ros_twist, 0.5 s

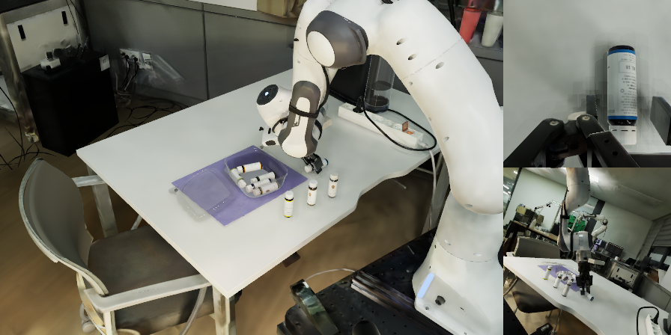R 574 -115 18, -1 -52 -85, -100 2 0, 50. Camera -307 679 836, 69 -44 -58, -54 -84 0

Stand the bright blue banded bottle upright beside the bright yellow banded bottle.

twist: {linear: {x: -0.001, y: 0.000, z: -0.001}, angular: {x: 0.00, y: 0.00, z: 0.00}}
gripper: {position: 0.050}
